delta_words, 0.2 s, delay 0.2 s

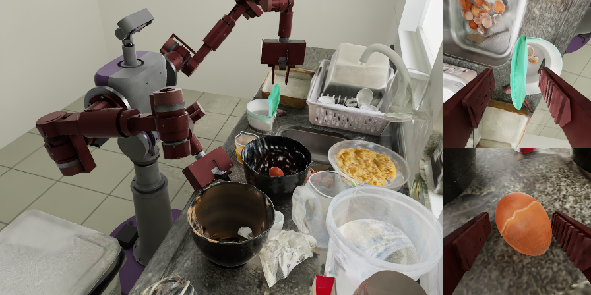R 22 802 880, 56 66 -50, -65 -3 -76, 60. L 230 576 1313, -1 100 0, -100 -1 4, 44. Camera 975, 0 56 83, 100 0 0

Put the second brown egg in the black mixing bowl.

R right 1 up 2 near 3 tipaway 7 ccw 11 tipleft 9 close 1 L right 0 open 1
